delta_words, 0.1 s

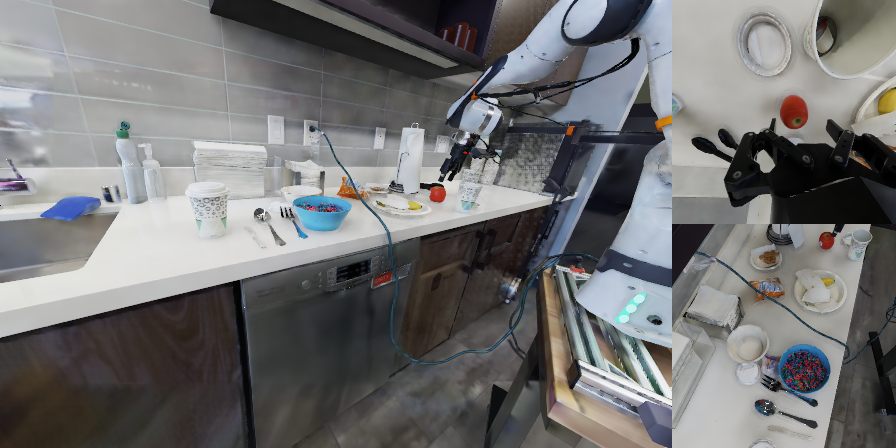R 511 158 1053, -16 97 18, -77 -1 -64, 88. Camera 259, 3 36 93, 100 -8 0

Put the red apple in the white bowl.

R down 2 away 6 tipaway 2 close 1
